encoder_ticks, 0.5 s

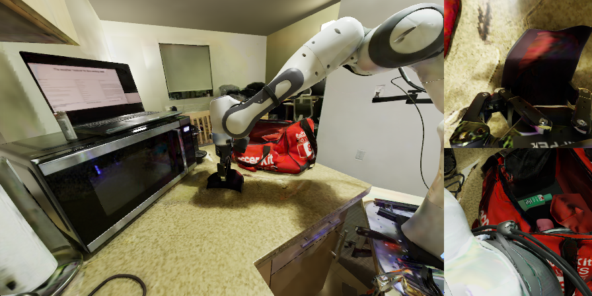R joints 5 34 8 -93 -5 126 -2, 671 135 32, -2 0 -100, -29 96 1, 78. Camera 347 613 408, 54 -76 -37, -83 -55 -7
2100,2439,2138,991,1986,3487,2029,78

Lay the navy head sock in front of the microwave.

2105,2428,2136,970,1981,3507,2049,88
